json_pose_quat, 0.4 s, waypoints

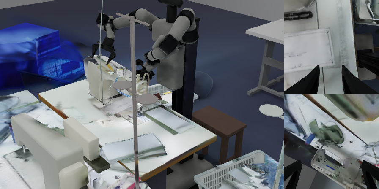R 395 -136 329, 56 2 -82, -53 78 -34, 89. L 137 -87 130, -3 -46 -89, -100 9 -2, 33. Camera 1355 1468 1085, -55 -70 -47, -79 62 0
{"right": {"position": [0.395, -0.136, 0.329], "rotation": [0.283, -0.321, 0.900, -0.087], "gripper": 0.089}, "left": {"position": [0.137, -0.087, 0.130], "rotation": [0.168, 0.653, -0.720, 0.165], "gripper": 0.033}}

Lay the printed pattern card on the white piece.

{"left": {"position": [0.128, -0.090, 0.077], "rotation": [0.171, 0.649, -0.721, 0.171]}}
